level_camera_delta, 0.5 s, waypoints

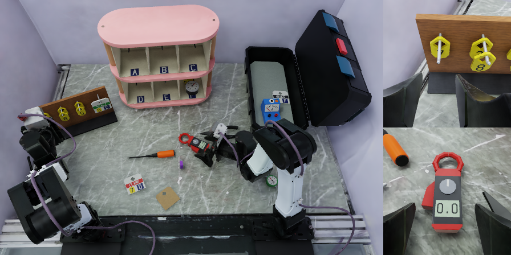R 56 934 487, -86 24 45, 46 -2 89, 76. L -482 830 501, -41 20 89, 91 0 42, 41. Camera 961, 2 85 52, 100 -2 0

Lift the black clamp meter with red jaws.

R497501499498501501501 L500500500500500500501
